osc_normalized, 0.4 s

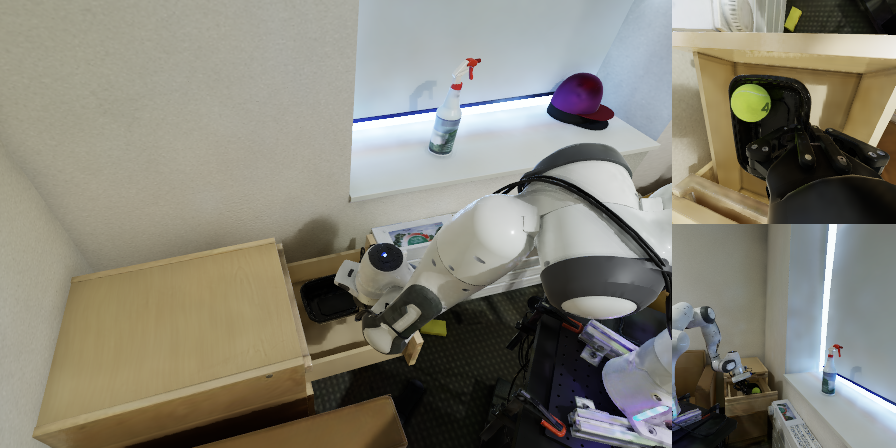R 600 36 -91, 17 -17 -97, -74 63 -24, 10. Camera 387 560 822, 35 -61 -71, -86 -51 1

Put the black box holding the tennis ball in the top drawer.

[0.026, 0.028, -0.211, 0.000, -0.003, -0.004, 0.99]
